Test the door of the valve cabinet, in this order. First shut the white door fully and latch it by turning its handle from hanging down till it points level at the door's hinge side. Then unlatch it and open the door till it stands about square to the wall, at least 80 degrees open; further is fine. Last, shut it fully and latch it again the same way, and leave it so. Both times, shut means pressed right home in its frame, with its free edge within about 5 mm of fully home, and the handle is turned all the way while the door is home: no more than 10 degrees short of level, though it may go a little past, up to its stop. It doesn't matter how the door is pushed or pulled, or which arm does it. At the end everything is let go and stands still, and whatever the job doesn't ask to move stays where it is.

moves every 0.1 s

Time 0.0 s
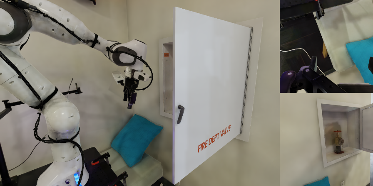C512 R479559443474595516467475591088e399468367

R501496486502499499460
R503492471505498497460
R503489457507497496460
R501489461506497496469
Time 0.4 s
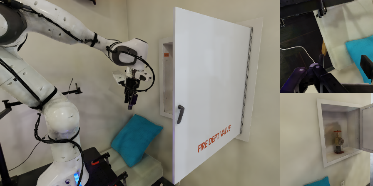C512 R481559439475595519466473590066e397469365

R498487458506496495479
R496487457506496494488
R497486452507495494500
R496489461505496495500
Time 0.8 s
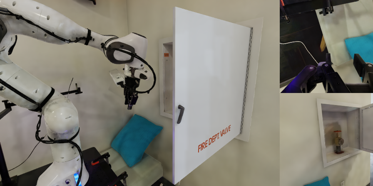C512 R483555426479595525462469587044e389474359

R496489460506496495500
R497489458506496494500
R499488453507496493500
R498490462506497494500
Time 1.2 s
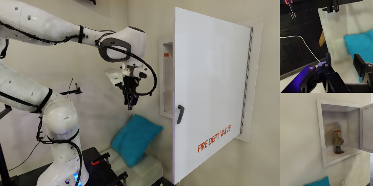C512 R484552415483594530458465584044e382478356

R499489461506496494500
R500489460506495494500
R503488455507494493500
R501490464506496495500
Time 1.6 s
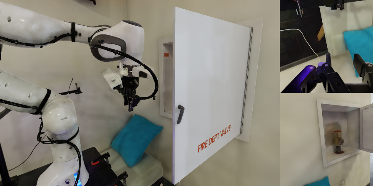C512 R485550404488592536454462580044e377483353

R505487463506495495500
R509485460506494495500
R514483455506493494500
R510486464504494496500
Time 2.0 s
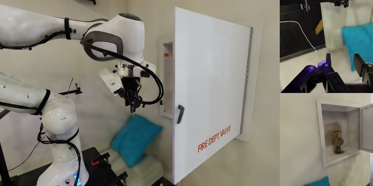C512 R489547394492590543449460576044e375485351

R514486464504493497500
R518486463503491497500
R524486459503490497500
R520488467502491499500
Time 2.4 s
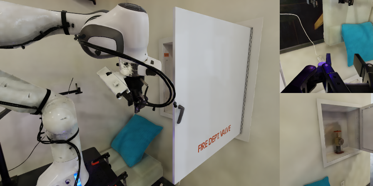C512 R493545385494588547442458570044e378485349

R525488469502490499500
R529488469502489499500
R534487465502487499500
R527490471501490500500
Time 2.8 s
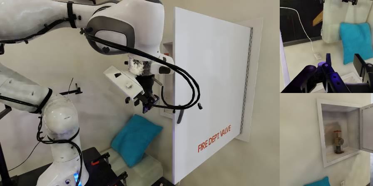C512 R501542377493586550436457564044e386481346

R530489471500489499500
R533488472501488498500
R538486470502487497500
R530488476501490499500
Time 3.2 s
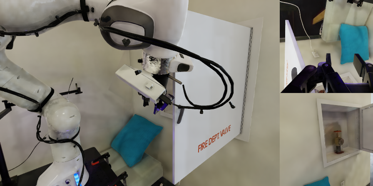C512 R510541370491585551429458557044e397478344

R532487477502489498500
R535484479503488497500
R541482478504487495500
R533484483503490496500
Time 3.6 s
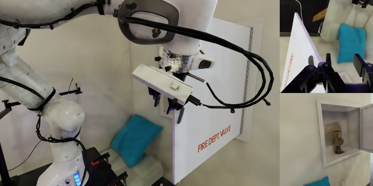C512 R520539365489584553422460548044e409476343

R535483486504489495500
R538481488506488493500
R540480489507487493500
R544480495508486492500
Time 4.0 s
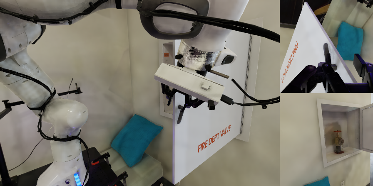C512 R529537362490583556416463540044e419476343

R543479502509485492500
R540480506510486492500
R533481511510487494500
R526483513510489495500
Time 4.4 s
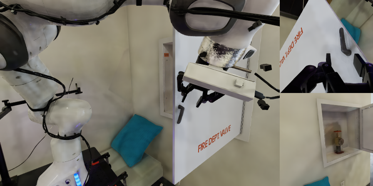C512 R542534364488580559409467526044e432479340

R520485512510491496500
R516487510509492497500
R513488507508493498500
R511490505507494498500
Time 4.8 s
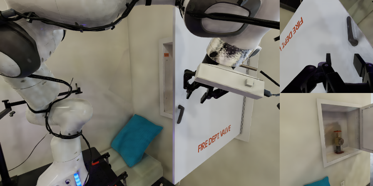C512 R547533368486577563407468518044e438483337

R510491504506494498500
R509491503505494499500
R509492503505495499500
R509493503504495499500
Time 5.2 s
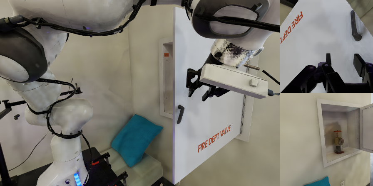C512 R549532370485575565406469515044e441485336

R507494500504496499500
R504494498503496499500
R503495496502497499500
R502495495502497499500
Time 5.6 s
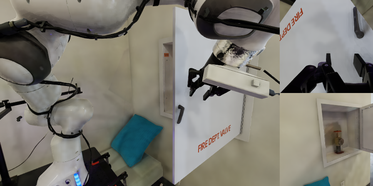C512 R550531371485574566406469513044e443486336

R501496496502497499500
R501496496501497499500
R502497497
R502498498
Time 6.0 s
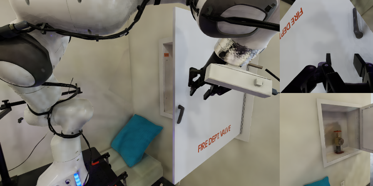C512 R550531370484573566405469511044e443487335

R501498499
hold
hold
hold
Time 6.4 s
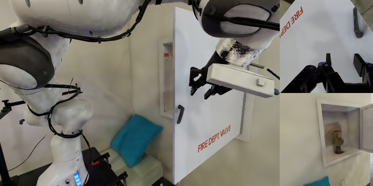C512 R551530370484573567405469510044e444488334

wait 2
R495500509
R490500518500498500500
R486500526500500500500
R483501530500502501500
R479503533500505501500
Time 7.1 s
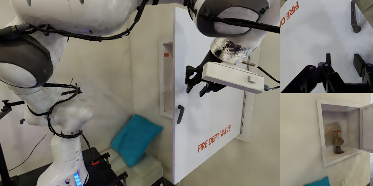C512 R548529376482573566405470506044e442486335

R476504535499508502500
R473506539499509503500
R469507545499510504500
R472510542499509504500
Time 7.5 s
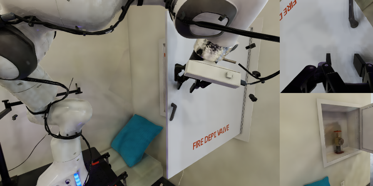C512 R541527385485573567405471510044e433482336

R473512544499510504500
R474513545499510504500
R473513547500511504500
R478513538500510504500
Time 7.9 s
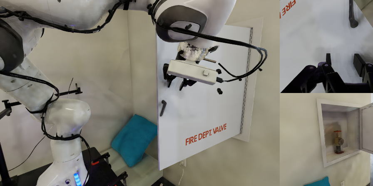C512 R535527396488573567405471515044e424479338

R479513539501510504500
R479513542501510504500
R477512547502511505500
R479511539502509505500
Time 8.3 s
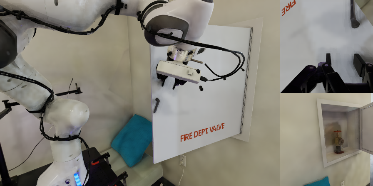C512 R531527405491574567406471519044e419478340

R479511541502509505500
R479511542502510504500
R478511547502511504500
R481512538502510504500
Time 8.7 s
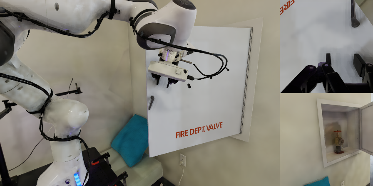C512 R526527418494574567407471523044e415478340

R481513540502510505500
R482514542502510505500
R482514546502511505500
R484514537502509505500
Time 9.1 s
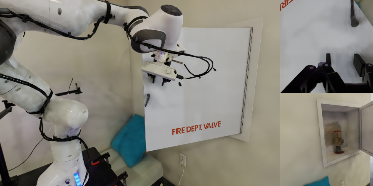C512 R523526428496573568408470527044e413478340

R485515539502510505500
R486515540501510505500
R486516545501511505500
R488516536501510505500
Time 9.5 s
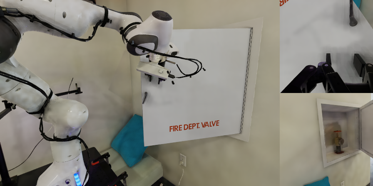C512 R519525441500572569410470531044e412477342

R489517538501510505500
R491518540501510505500
R492519546501511505500
R494520537500510506500
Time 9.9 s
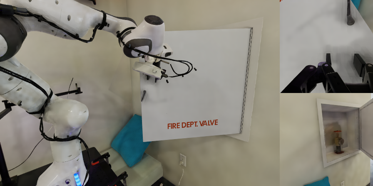C512 R517525451503570571411469534044e412476343

R495522539499510506500
R498522540499510506500
R500522545499511505500
R500523536499510505500
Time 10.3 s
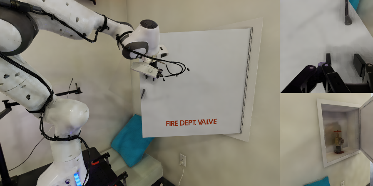C512 R516524465505570572413468538044e416473348

R501524537499510505500
R503524538499511506500
R505523542499512506500
R505523533498510506500
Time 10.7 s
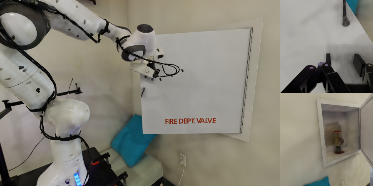C512 R515524475508569572415467541044e419471352

R508523536498510505500
R512522538498511505500
R515521543498512505500
R514522534498511505500
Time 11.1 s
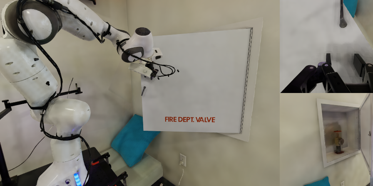C512 R515524488511568573417466544044e423467361

R516522536498511505500
R518523537498511505500
R521523541498512504500
R519523533498511504500
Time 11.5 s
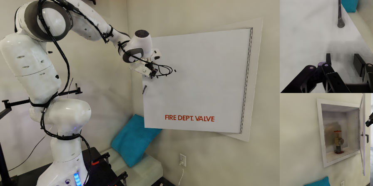C512 R516524500513567573419465548044e426465370

R521524535498511504500
R524524537498512504500
R527524540498513504500
R525525531498512504500
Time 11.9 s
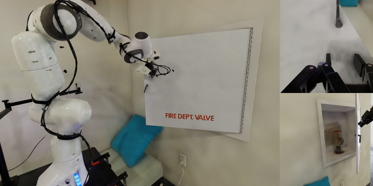C512 R518523512516567572422464551044e428464381

R527526533498511504500
R529526535498511504500
R533526538498511504500
R530526530498510504500
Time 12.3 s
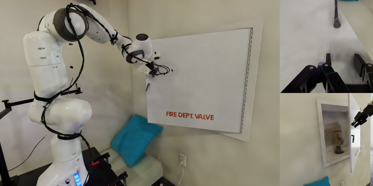C512 R521523523518567572424463553044e430464392

R533527532499510503500
R535527534500510503500
R538527537500511502500
R535528529500510502500
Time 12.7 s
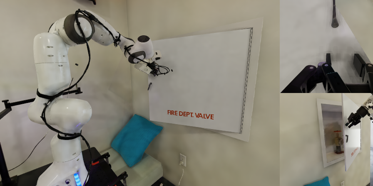C512 R525523532520566573425462555044e432466402

R538529530500510501500
R541529531501511501500
R546529534501511501500
R543529526501510501500
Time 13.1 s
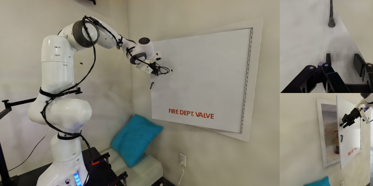C512 R529522545523563574426462556044e434470415

R547530527501511501500
R548531525502511501500
R549530525502511501500
R548531522502511502500
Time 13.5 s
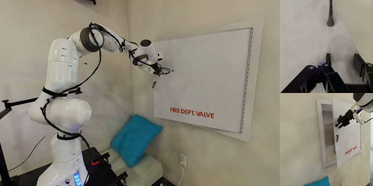C512 R535522555527561575427462557044e437475424

R543531514501510502500
R541531510501510503500
R539531506501510503500
R538531503501510503500
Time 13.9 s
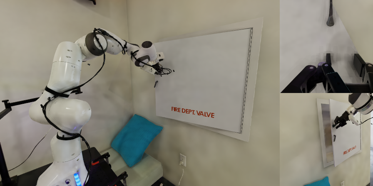C512 R539522561529559575427463558044e439479430

R537531501501510503500
R536531500501509504500
R535531499501509504500
R535531498501509504500
